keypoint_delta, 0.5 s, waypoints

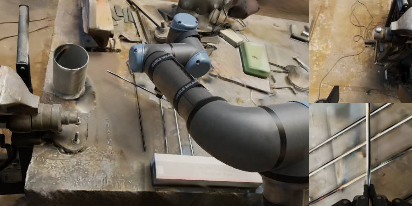R 213 831 807, 0 100 0, -41 0 -91, 6. L -437 499 292, -12 87 47, 98 2 21, 88. Camera 881, 17 73 67, 97 -23 0

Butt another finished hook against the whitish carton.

R547501500483500497516500505 L500500500504500501496500499
